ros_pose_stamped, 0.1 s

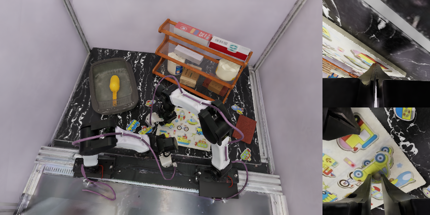R 251 -46 62, -23 19 -96, 73 69 -4, 12. L 174 -28 15, 43 -25 -87, -36 83 -42, 0. Camera -165 -34 975, 48 3 -88, 6 -100 1
right_pose: {position: {x: 0.2514, y: -0.0463, z: 0.0624}, orientation: {x: -0.394, y: -0.907, z: -0.041, w: 0.144}}
right_gripper: {position: 0.0116}
left_pose: {position: {x: 0.1744, y: -0.0283, z: 0.0146}, orientation: {x: -0.226, y: 0.940, z: -0.179, w: 0.183}}
left_gripper: {position: 0.0000}

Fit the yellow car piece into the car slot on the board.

right_pose: {position: {x: 0.2466, y: -0.0364, z: 0.0456}, orientation: {x: -0.356, y: -0.914, z: -0.064, w: 0.183}}
right_gripper: {position: 0.0000}
left_pose: {position: {x: 0.1620, y: -0.0115, z: -0.0067}, orientation: {x: -0.231, y: 0.949, z: -0.149, w: 0.156}}
